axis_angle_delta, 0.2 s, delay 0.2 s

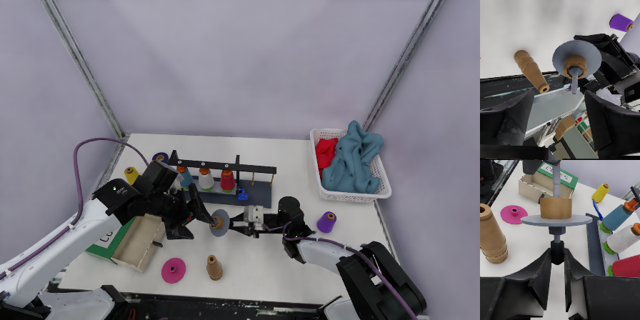R 240 -12 150, 1 100 -8, 95 2 32, 18. L 200 69 218, 22 -53 -82, 32 -75 57, 75. Camera -73 -54 849, 63 3 -77, 5 -100 0

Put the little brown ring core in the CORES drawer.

right position: -0.8 -0.8 -0.9; rotation: -0.31 0.95 0.07 3.6; gripper: 0.0
left position: 0.7 -1.2 1.8; rotation: -0.87 -0.47 -0.13 4.4; gripper: 7.6
